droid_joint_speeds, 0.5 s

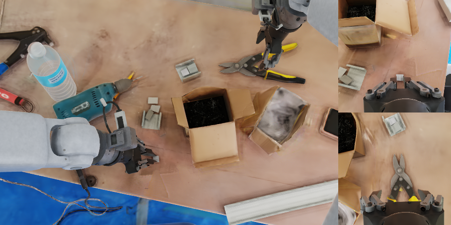R joints -129 -62 50 65 64 -4 -55, 567 -319 81, 1 12 -99, 100 -10 0, 82. L joints -35 -54 105 -115 -71 21 0, 325 -17 19, 3 -50 -86, -100 -6 0, 15. Camera 117 -39 992, 32 -3 -95, -8 -100 0

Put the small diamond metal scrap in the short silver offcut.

[0.00, 0.00, 0.00, 0.00, 0.00, 0.00, 0.00, 0.09, -0.08, 0.07, 0.01, -0.06, 0.00, 0.02, 0.05, 1.00]
